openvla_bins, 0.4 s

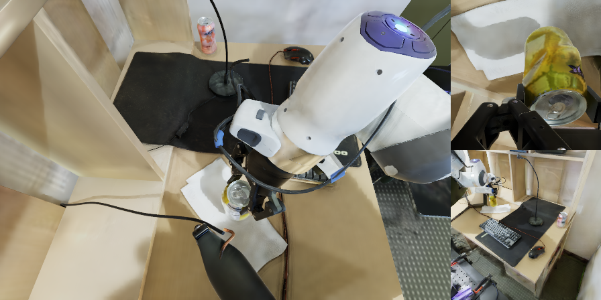R 27 94 442, -35 56 75, 37 82 -44, 63. Camera 586, -1 -47 -88

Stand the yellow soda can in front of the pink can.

134 102 141 129 131 136 183
